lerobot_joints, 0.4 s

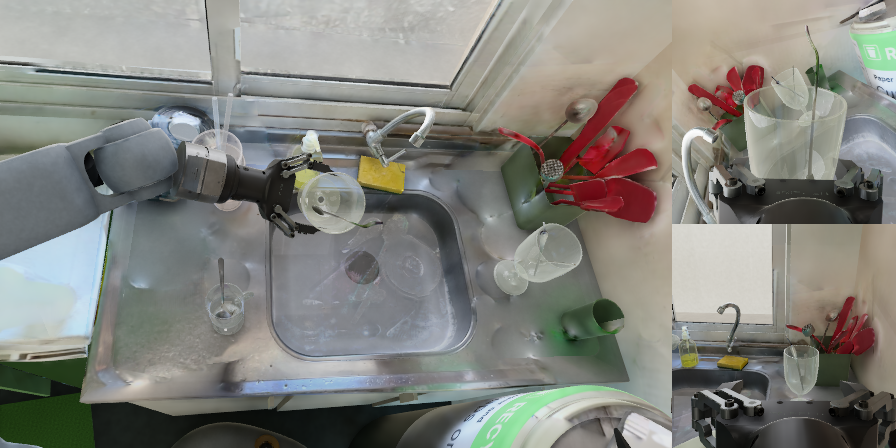R joints -122 53 120 120 65 -34 -55, 303 -453 273, 89 37 -27, 38 -92 1, 103. L joints 128 23 -100 -108 -58 -1 34, 499 45 230, 33 -86 -39, -86 -10 -50, 85. Camera 142 59 863, 45 -4 -89, 26 -95 18
{"right_j1.pos": -122.1, "right_j2.pos": 53.2, "right_j3.pos": 120.3, "right_j4.pos": 119.8, "right_j5.pos": 65.2, "right_j6.pos": -33.6, "right_j7.pos": -54.6, "right_grip.pos": 100, "left_j1.pos": 128.2, "left_j2.pos": 23.2, "left_j3.pos": -99.7, "left_j4.pos": -108.5, "left_j5.pos": -58.4, "left_j6.pos": -1.5, "left_j7.pos": 34.1, "left_grip.pos": 82}

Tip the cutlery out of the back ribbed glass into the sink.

{"right_j1.pos": -122.1, "right_j2.pos": 53.2, "right_j3.pos": 120.3, "right_j4.pos": 119.8, "right_j5.pos": 65.2, "right_j6.pos": -33.6, "right_j7.pos": -54.6, "right_grip.pos": 100, "left_j1.pos": 132.5, "left_j2.pos": 31.7, "left_j3.pos": -98.1, "left_j4.pos": -105.0, "left_j5.pos": -45.5, "left_j6.pos": -9.3, "left_j7.pos": 26.4, "left_grip.pos": 63}
